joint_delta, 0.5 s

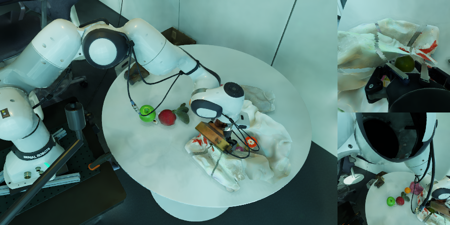R joints 3 55 -26 -89 32 137 -52, 646 -233 35, 0 0 -100, -24 97 0, 81. Camera 172 -672 999, 30 56 -77, 88 -47 0

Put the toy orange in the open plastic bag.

R561414465456470454591507
